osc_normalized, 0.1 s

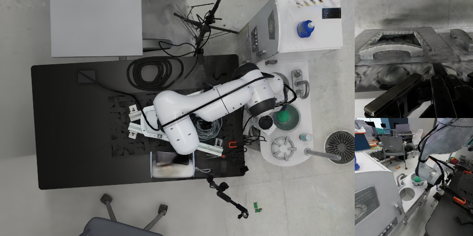R 470 3 -17, 10 6 -99, -3 100 6, 0. Camera -58 22 2029, 5 0 -100, 100 -3 5

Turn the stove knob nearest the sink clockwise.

[0.020, 0.008, 0.072, 0.000, 0.000, 0.000, 0.08]
